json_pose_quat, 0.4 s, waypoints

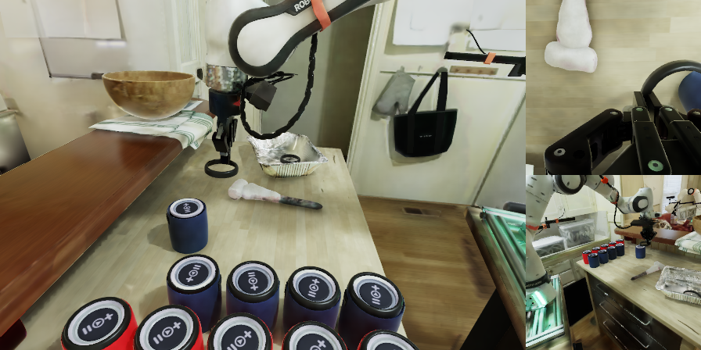R 724 98 163, 6 -4 -100, -31 95 -6, 4. Camera 372 624 440, 38 -80 -45, -89 -45 4
{"arm": {"position": [0.724, 0.098, 0.163], "rotation": [0.027, -0.155, 0.987, -0.025], "gripper": 0.004}}

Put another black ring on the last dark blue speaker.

{"arm": {"position": [0.744, 0.168, 0.151], "rotation": [0.019, -0.141, 0.990, -0.014], "gripper": 0.000}}
